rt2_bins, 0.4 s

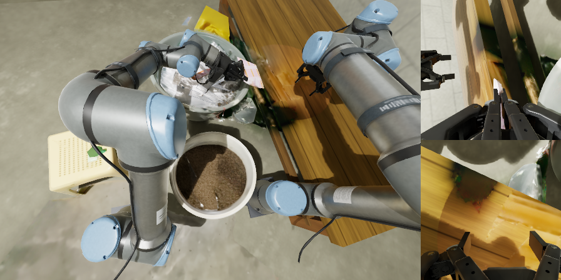R 428 -540 430, 0 0 -100, 88 47 0, 80. L 537 -300 395, -37 -83 -42, 17 38 -91, 3. Camera 71 1 972, 31 -13 -94, -18 -98 8

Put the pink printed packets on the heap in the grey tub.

0 128 128 128 128 128 128 22 194 184 118 129 128 169 255
